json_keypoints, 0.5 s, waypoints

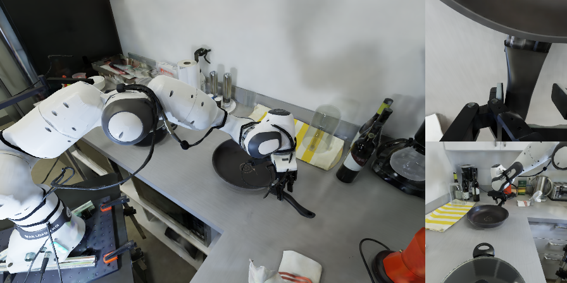R 776 -194 57, 8 -31 -95, 96 27 -1, 55. Camera 318 -521 770, 31 68 -67, 91 -42 0
{"arm": {"points": [766.1, -156.9, 170.9, 739.8, -204.7, 57.5, 812.3, -184.3, 57.2]}}

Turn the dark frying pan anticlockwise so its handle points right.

{"arm": {"points": [774.6, -162.7, 179.7, 750.6, -213.4, 67.2, 822.1, -190.6, 66.7]}}
